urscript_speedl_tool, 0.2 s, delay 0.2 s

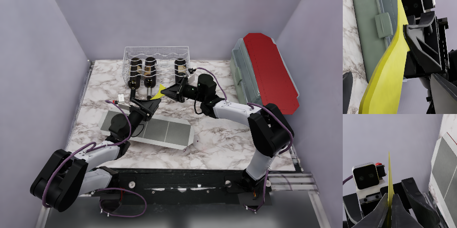R -30 628 470, -91 7 42, 13 98 12, 4. L -68 645 415, 49 -7 87, 21 -96 -20, 71. Camera 852, 0 87 49, 100 0 0

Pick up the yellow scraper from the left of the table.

speedl(in_tool([0.000, 0.000, 0.000, 0.00, 0.00, 0.00]), a=5) # right
rq_move(255) # right
speedl(in_tool([-0.006, -0.002, 0.001, -0.03, 0.21, -0.38]), a=5) # left
rq_move(65) # left
